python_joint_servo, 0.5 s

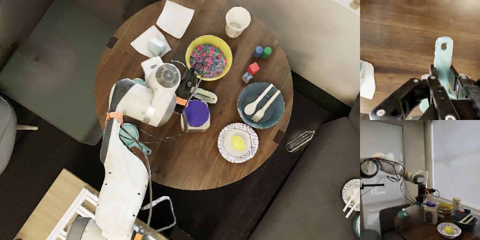R joints 12 4 5 -110 11 114 -89, 543 212 104, -4 19 -98, -98 -21 0, 21. Camera 346 -30 1481, 12 8 -99, 55 -83 0
arm.servo_j([0.213, 0.074, 0.093, -1.913, 0.192, 1.993, -1.556])
arm.gripper.move(0.021)

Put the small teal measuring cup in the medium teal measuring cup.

arm.servo_j([0.244, -0.208, 0.136, -2.180, 0.067, 2.014, -1.119])
arm.gripper.move(0.000)
